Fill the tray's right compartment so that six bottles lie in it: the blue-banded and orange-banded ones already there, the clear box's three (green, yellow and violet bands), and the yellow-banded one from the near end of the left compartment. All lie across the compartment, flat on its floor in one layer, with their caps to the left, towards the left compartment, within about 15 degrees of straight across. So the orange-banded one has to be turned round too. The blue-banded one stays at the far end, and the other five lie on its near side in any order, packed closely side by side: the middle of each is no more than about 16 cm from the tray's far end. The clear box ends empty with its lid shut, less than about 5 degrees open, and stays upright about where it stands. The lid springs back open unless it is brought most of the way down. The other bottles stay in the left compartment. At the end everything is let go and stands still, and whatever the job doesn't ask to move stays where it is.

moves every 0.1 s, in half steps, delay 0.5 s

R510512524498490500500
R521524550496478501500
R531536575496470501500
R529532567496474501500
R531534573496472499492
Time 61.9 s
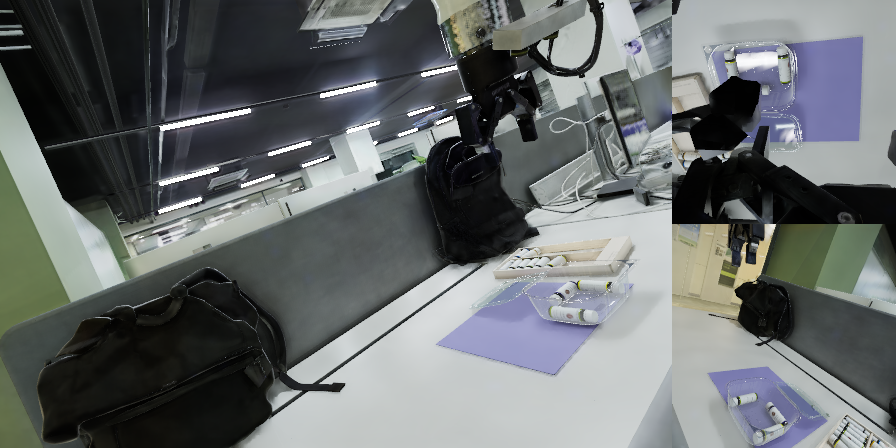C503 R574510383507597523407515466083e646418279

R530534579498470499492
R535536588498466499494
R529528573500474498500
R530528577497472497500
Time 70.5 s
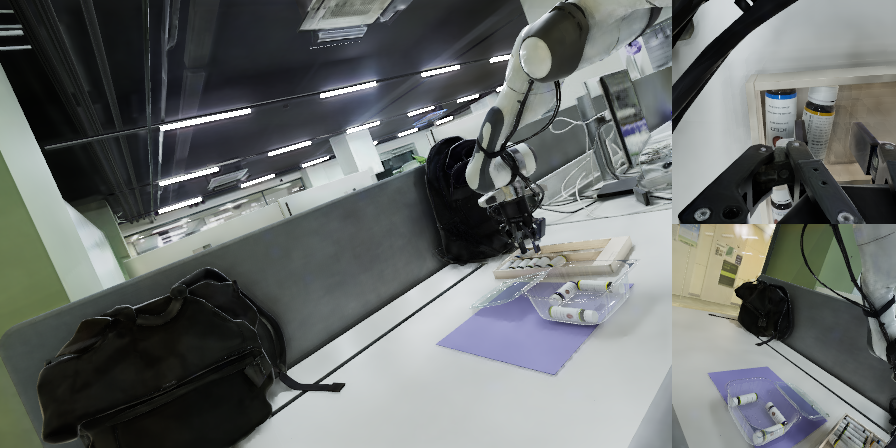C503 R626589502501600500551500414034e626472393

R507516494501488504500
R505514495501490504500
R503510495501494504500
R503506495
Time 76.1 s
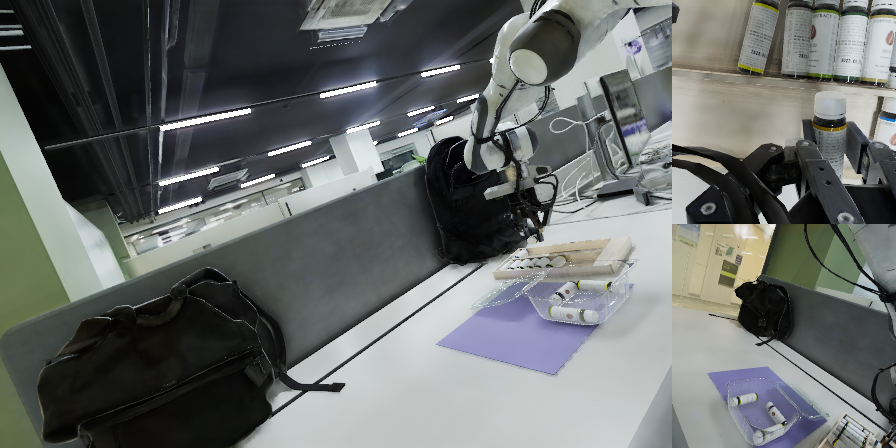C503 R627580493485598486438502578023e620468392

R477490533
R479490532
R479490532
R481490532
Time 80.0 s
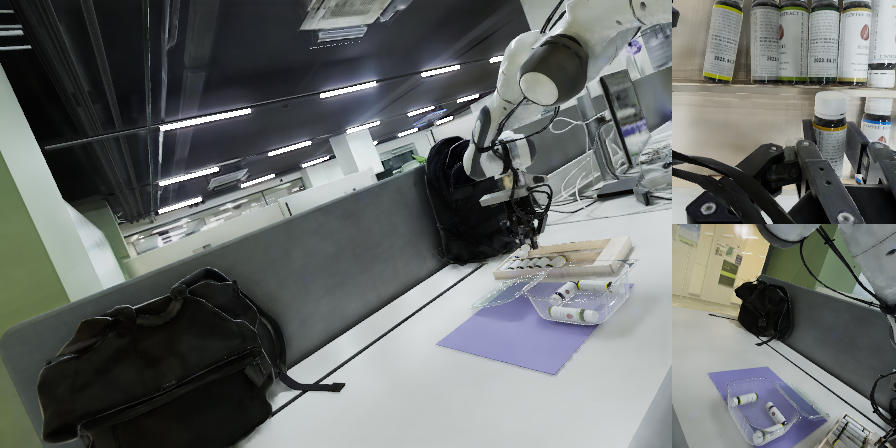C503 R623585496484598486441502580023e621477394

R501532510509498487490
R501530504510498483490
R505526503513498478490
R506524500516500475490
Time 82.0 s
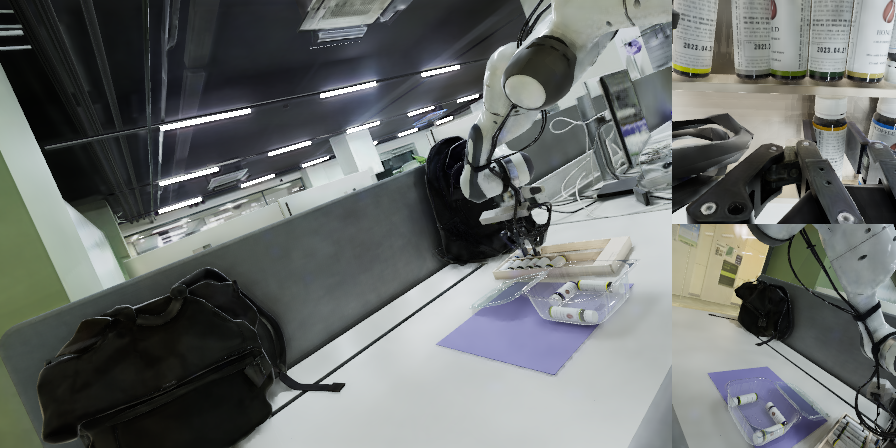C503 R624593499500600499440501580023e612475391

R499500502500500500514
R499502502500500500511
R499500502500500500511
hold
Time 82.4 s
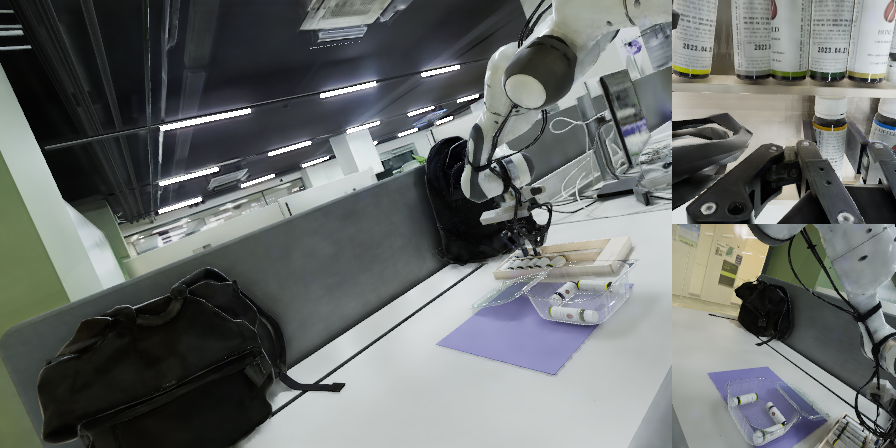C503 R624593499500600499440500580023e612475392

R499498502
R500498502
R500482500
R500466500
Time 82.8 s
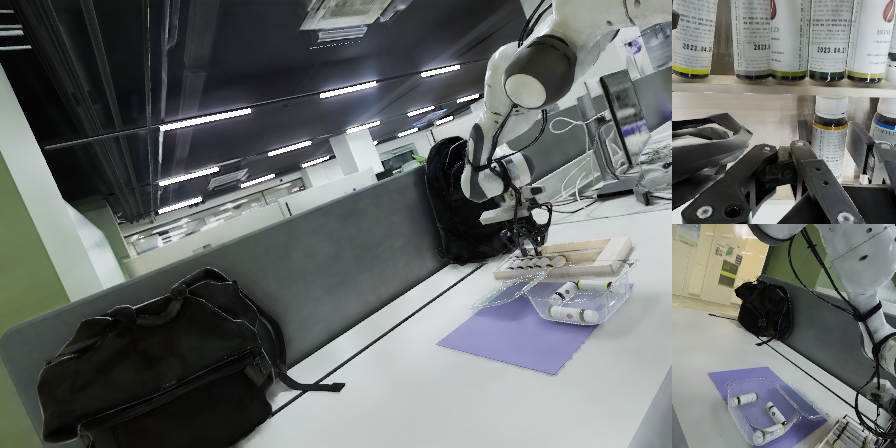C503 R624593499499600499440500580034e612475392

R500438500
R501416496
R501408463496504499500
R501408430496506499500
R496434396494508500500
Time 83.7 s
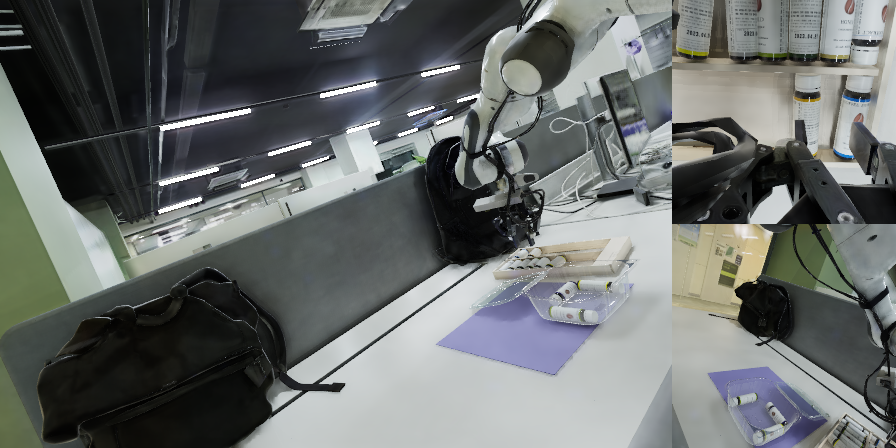C503 R623581501499600502440498580034e612468390

R504502386500510498500
R507512403500510498500
R508520426500508500500
R509524444500508500500
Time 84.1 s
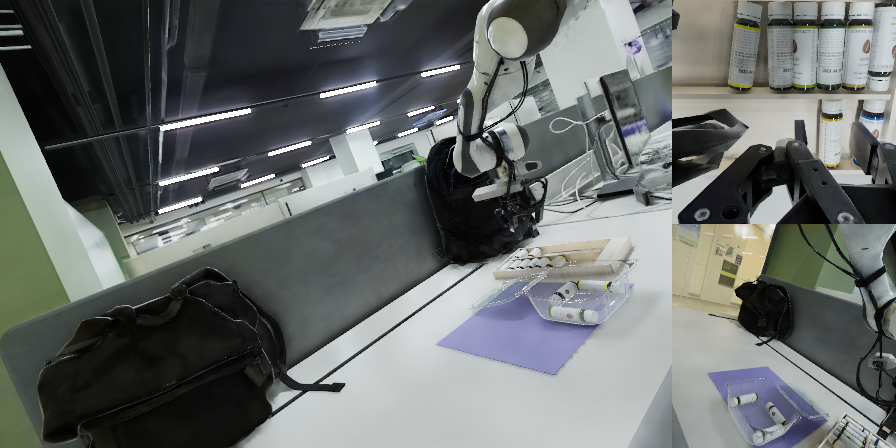C503 R621574488499600500443499582034e608454382

R506526459500508500500
R505524470502508501500
R502520477502506501500
R501516481502506501500
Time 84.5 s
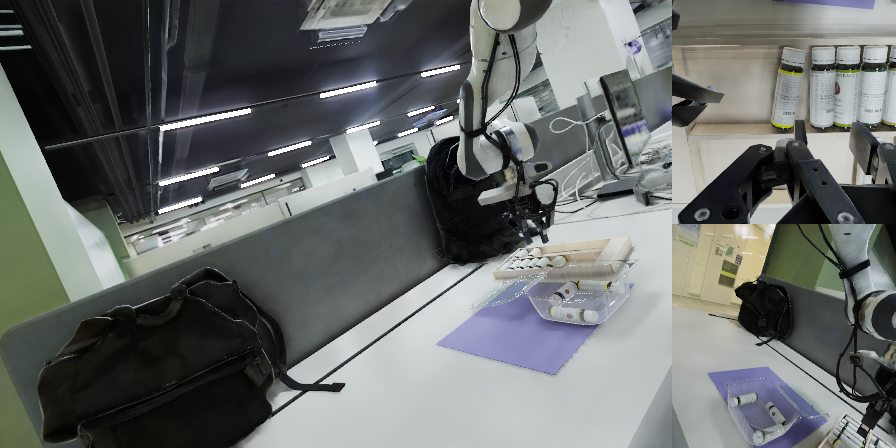C503 R620576476500600499445500583034e606447378

R502516485502506501500
R503516489502506501500
R504520493
R507516494
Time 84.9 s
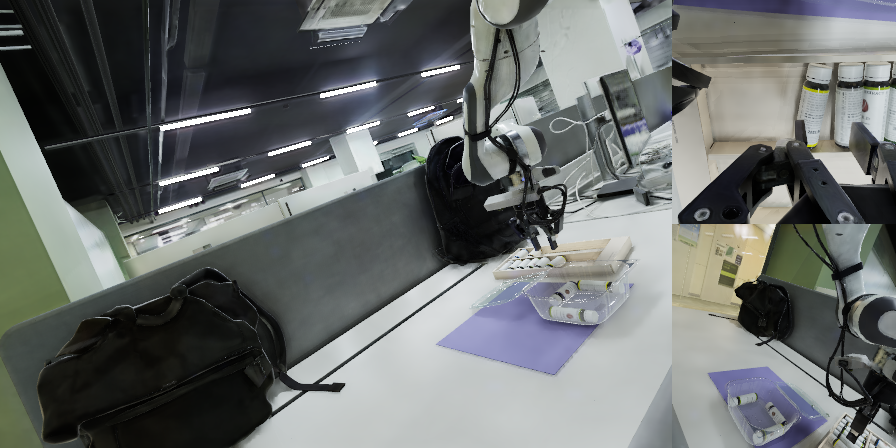C503 R621581470501600499446501584034e605446376

R507514496
R510512498
R510512499
R510510499
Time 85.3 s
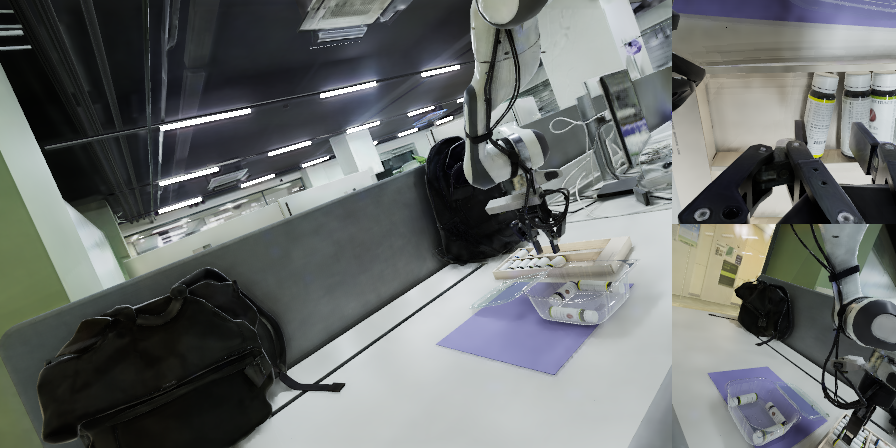C503 R620582469500600499446501584034e605446376

R510510499
R508506500
R508502500
R504500501
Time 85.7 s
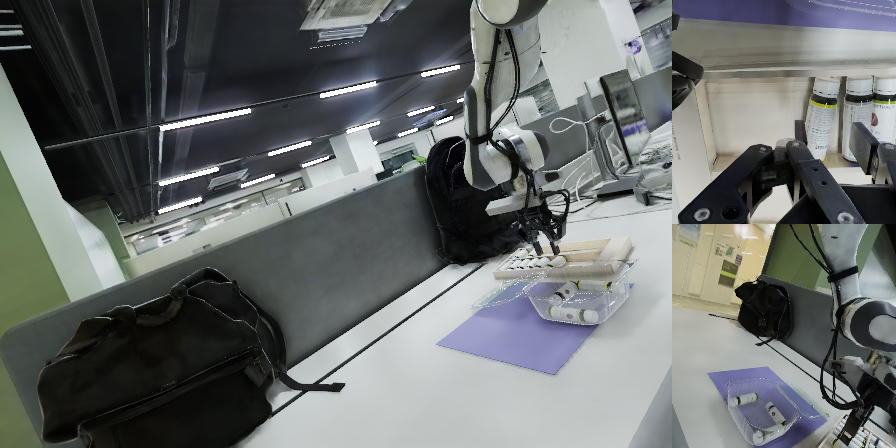C503 R620583469500600499447501585034e605446376

hold
hold
hold
hold
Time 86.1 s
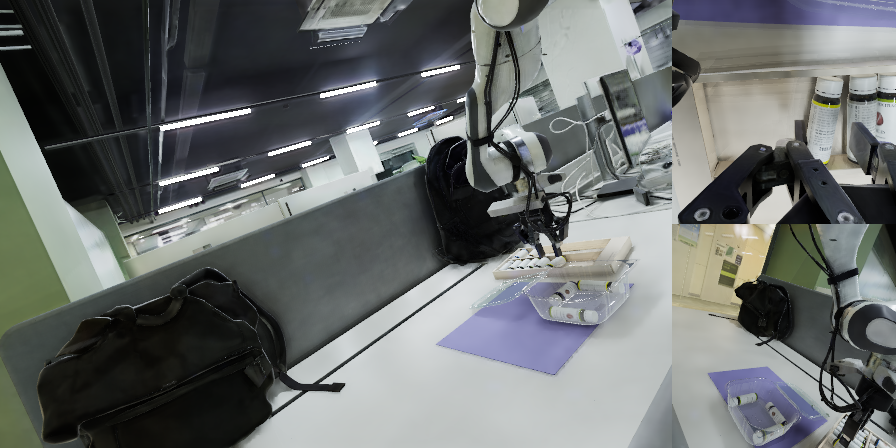C503 R621585468500600500449500586034e605447377

hold
hold
hold
hold
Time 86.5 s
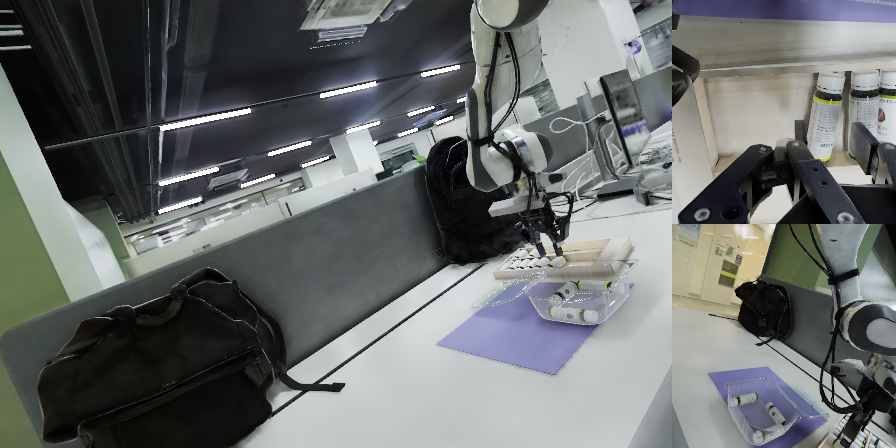C503 R621584469500600500449500586034e605447377

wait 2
R500512498
R499524496
R499526496
R500526498
R496522501500498502500
R495520503502496501500
R495518505
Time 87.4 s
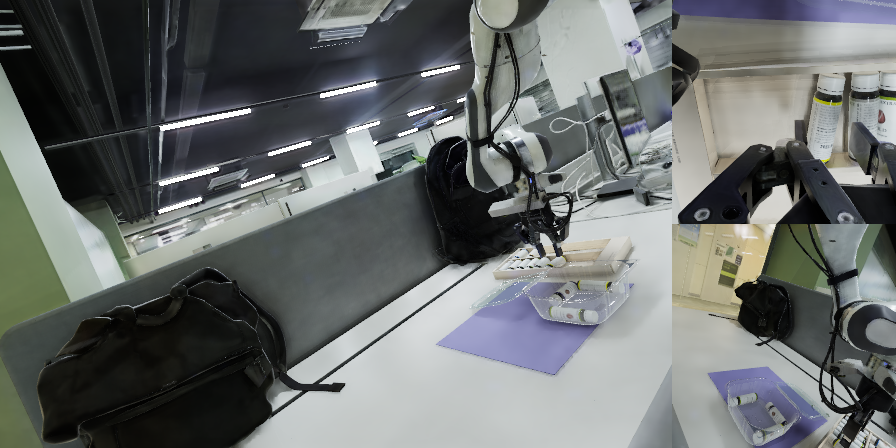C503 R621585468500600500448500586034e604447377

R497520505500492502500
R499522502500490502500
R500524500500488502500
R502528500499488502500
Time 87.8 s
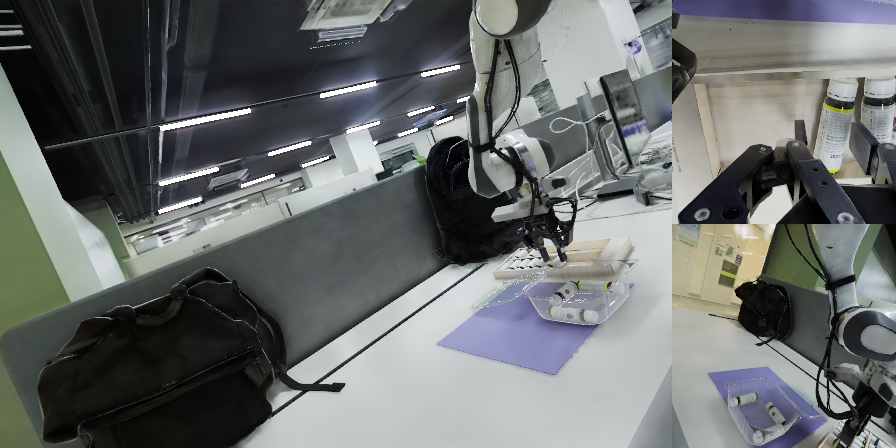C503 R621588467501600499448501585034e604449378

R501526498499490502500
R502520501499494502500
R500510506
R496504509
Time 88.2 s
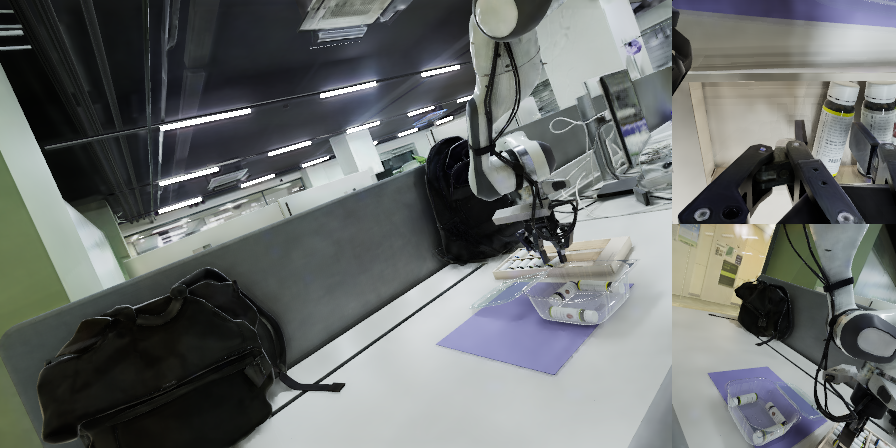C503 R621589468501600500444501583034e603450378

R494502510503500503466
R494500510503500503466
R496500509501500504469
R498498507500500502477
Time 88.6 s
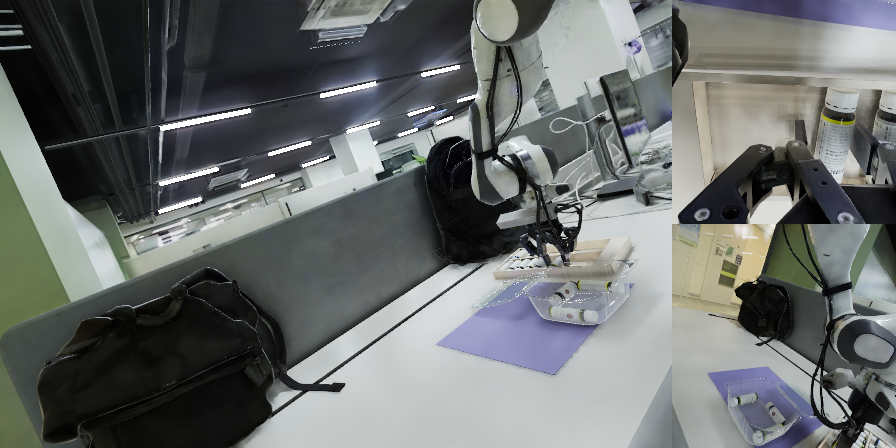C503 R622593466501600499441502581034e604451379

R499498504500500502477
R499498502500500500477
hold
hold
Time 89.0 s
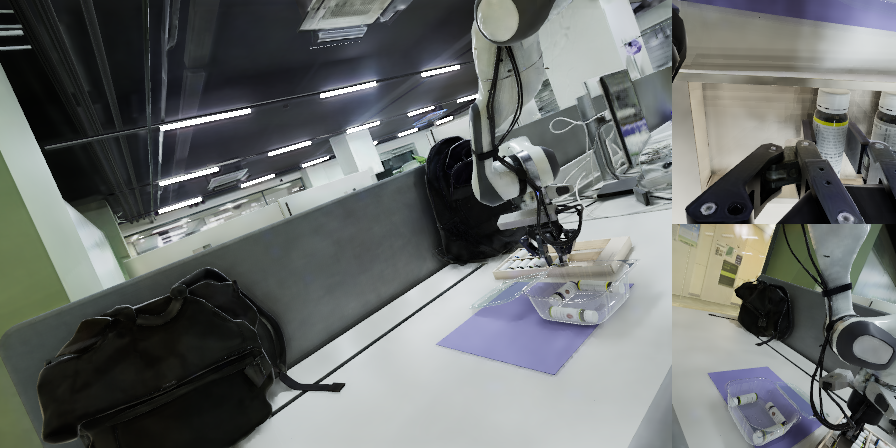C503 R622593467501600500441501580023e604451380

hold
hold
hold
hold
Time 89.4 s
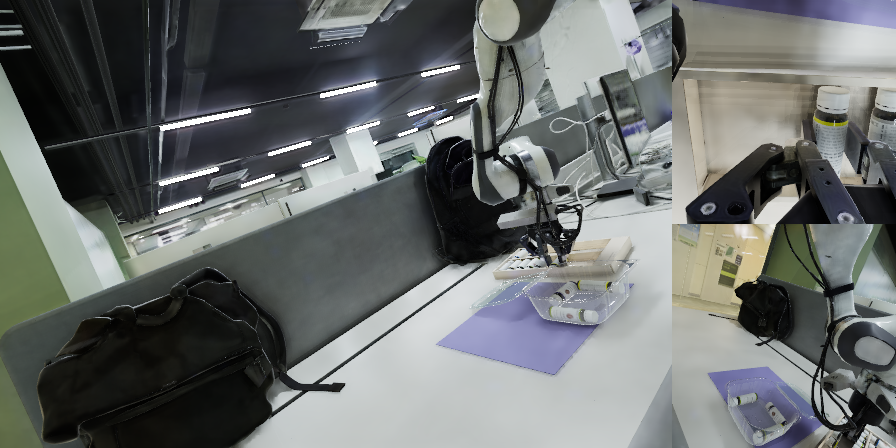C503 R621593467500600500441500581023e605451380

hold
hold
R495496495
R490494492
R489478490
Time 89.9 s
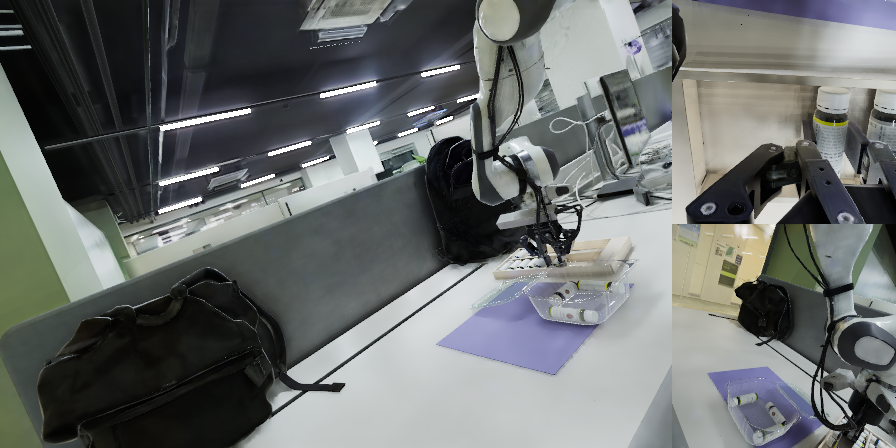C503 R621593467500600500440500580023e605451380

R489462490
R491448490
R492438485
R498418482496502501490
R499398482494502501490
R511408503491504506490
R521426528488504511490
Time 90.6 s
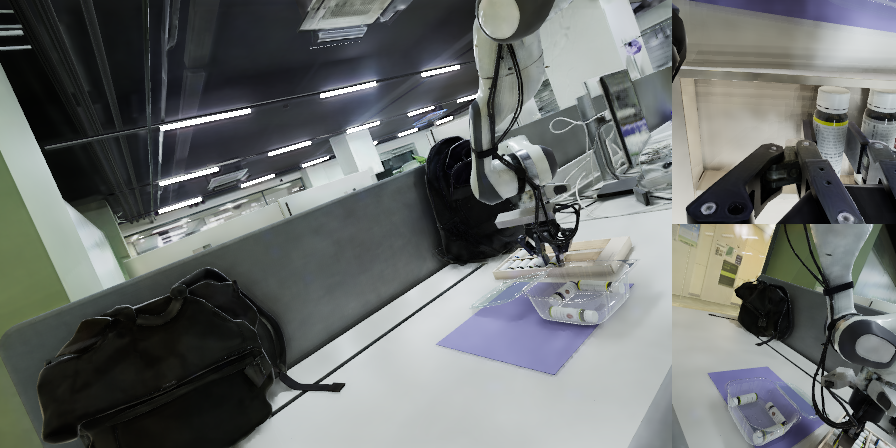C503 R620591468500600501440499580023e605450379

R524452537486504512490
R533478558486502512490
R535498572485500512490
R530514579486498512490
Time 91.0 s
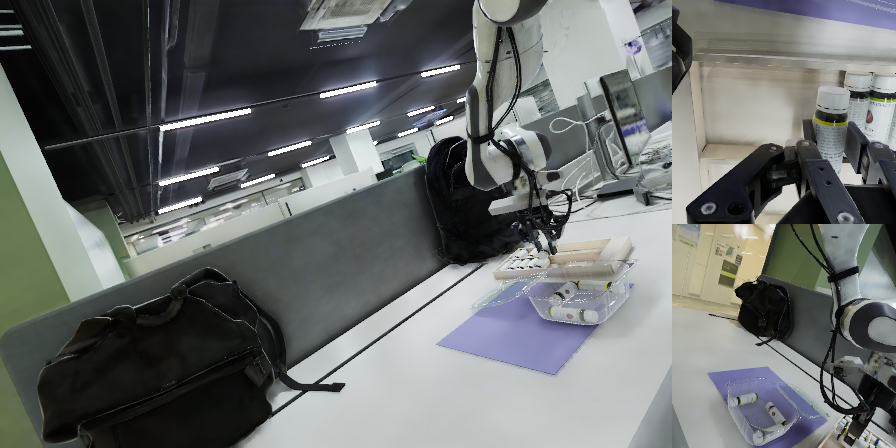C503 R620579471499600501439499579023e607445377

R518524562490496509490
R509540551490494509490
R498548540490494511490
R495548536490494511490
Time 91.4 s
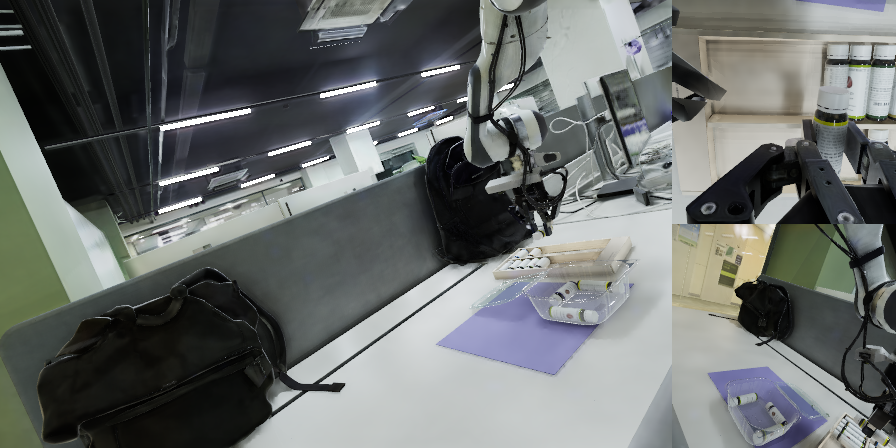C503 R624571476494600497442499581023e612444377

R494544534490496511490
R493538531492496510490
R490532527492496510490
R487528524494496510490
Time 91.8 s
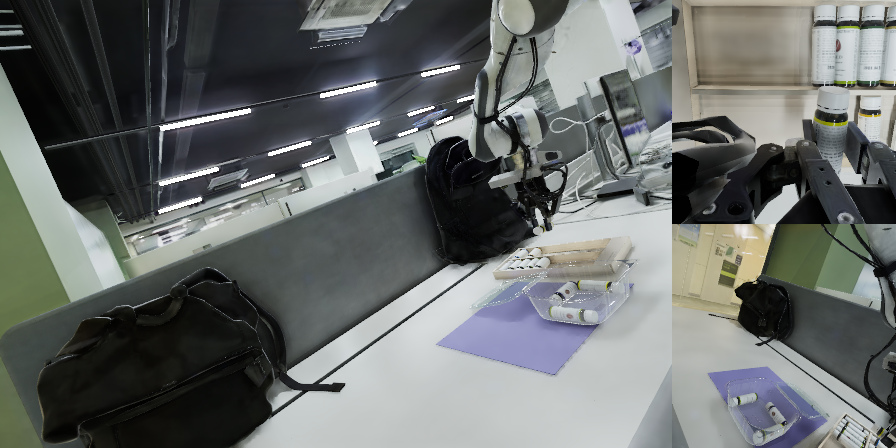C503 R630573484489599493442500582023e618452384

R484528518496496509490
R481528513496496509490
R479530507496496507490
R479524505498496507490
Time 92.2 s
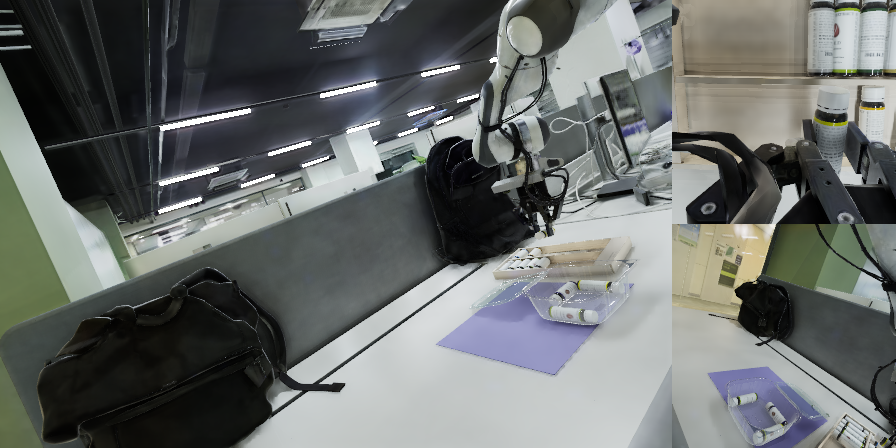C503 R632577488487599490442501581023e621458388

R478520503498496507490
R478514503498496507490
R480510503498498507490
R480510503498498507490
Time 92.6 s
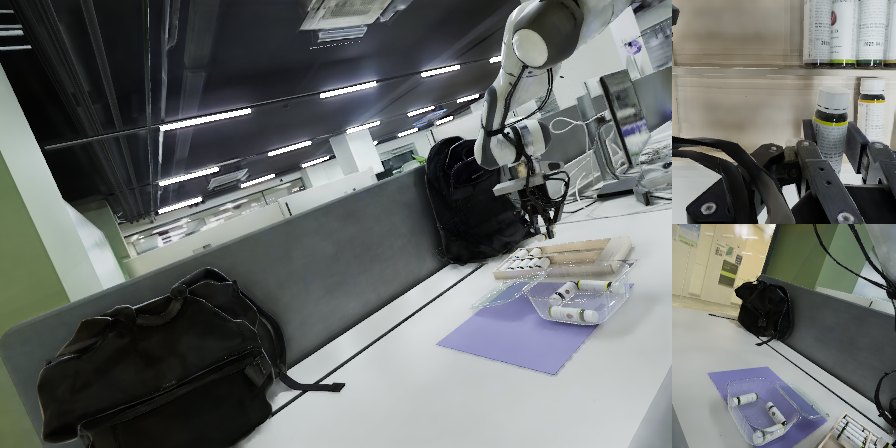C503 R633580490486598488442501581023e623463390

R480510501498498507490
R486510501499496504490
R492508500
R496504501
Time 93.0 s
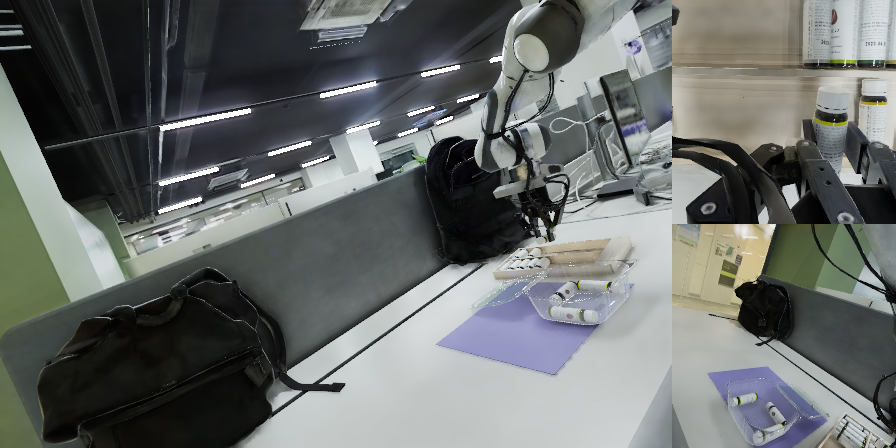C503 R632581490486598488441501581023e623464391

hold
hold
R502496500
R503498497
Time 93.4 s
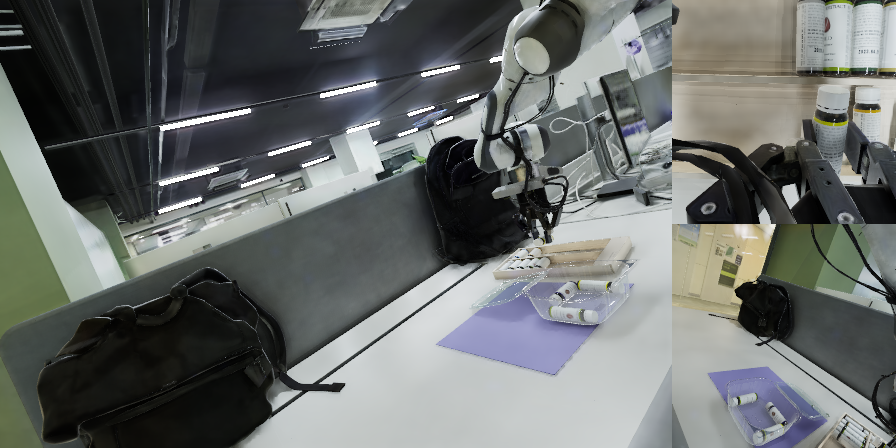C503 R630582490483598488441500580023e623466391

R503498497
hold
hold
hold
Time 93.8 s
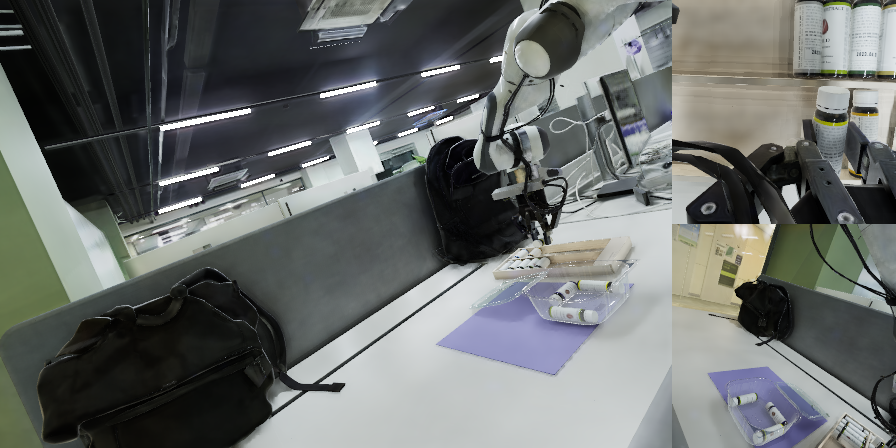C503 R629583490483598487440500580023e623466391

hold
R497510497
R497520497
R497528497
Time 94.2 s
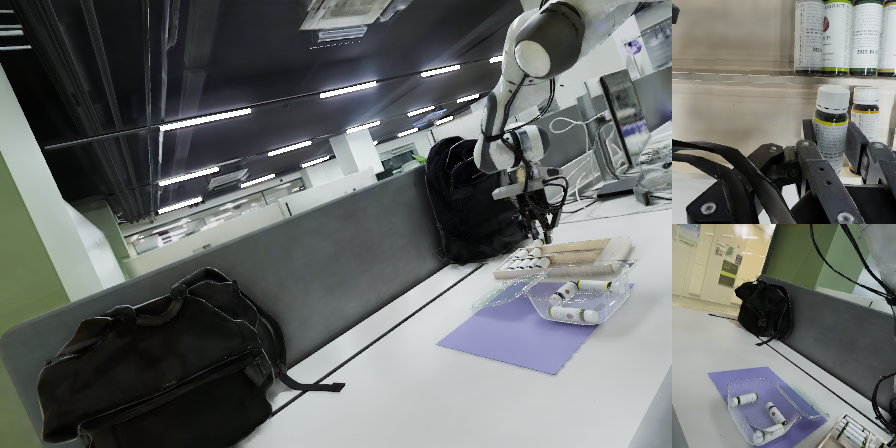C503 R630582491483598487440500580023e623467391

R497536497
R500530502
R504522509
R508516516
R510510522
R510518522511502493490
R509528518517502485490
